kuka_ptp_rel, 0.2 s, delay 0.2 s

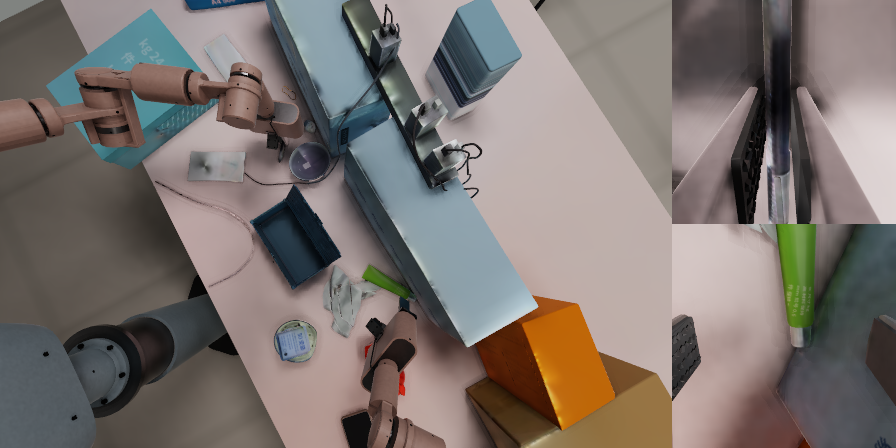R joints -31 67 39 -76 51 80 -81, 602 -226 101, 38 21 -90, 79 44 43, 82. L joints -139 -80 142 -59 -42 87 93, 575 333 14, 3 -3 -100, -78 63 -5, 11. Camera 554 -28 911, 4 8 -100, 88 -48 -1

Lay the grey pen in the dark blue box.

R: PTP_REL {A1 0.28, A2 0.31, A3 -0.06, A4 0.70, A5 -0.26, A6 0.34, A7 0.20}
R: GRIP(82.0)
L: GRIP(0.0)
